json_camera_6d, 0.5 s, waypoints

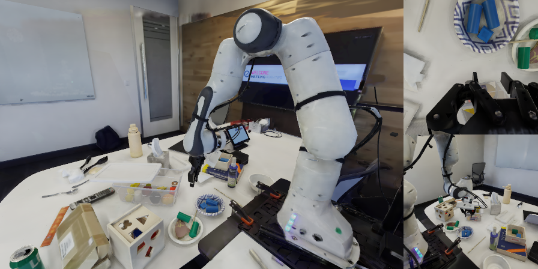R -39 239 875, -11 93 36, -31 31 -90, 46. Camera 658, 3 -94 -34
{"arm": {"position": [-0.039, 0.239, 0.875], "rotation": [0.944, 0.214, -0.249, -0.308, 0.312, -0.899], "gripper": 0.046}}

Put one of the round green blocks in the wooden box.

{"arm": {"position": [-0.089, 0.277, 0.773], "rotation": [0.965, 0.117, -0.236, -0.261, 0.317, -0.912], "gripper": 0.046}}
